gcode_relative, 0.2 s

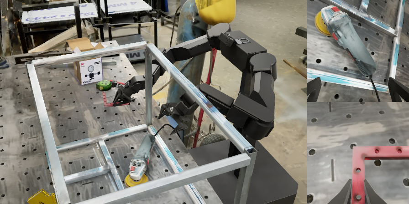R 653 -147 74, 72 -11 -68, -15 -99 0, 16. L 529 293 217, 60 -15 -78, 28 -88 39, 89. Camera 996 1425 1175, -28 -78 -56, -94 34 0

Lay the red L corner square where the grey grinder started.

T1 G91 G1 X-11.1 Y23.6 Z-0.7 A-0.2 B0.1 C-0.4 S0.0
T2 G91 G1 X0.0 Y0.0 Z0.0 A0.0 B0.0 C0.0 S89.8
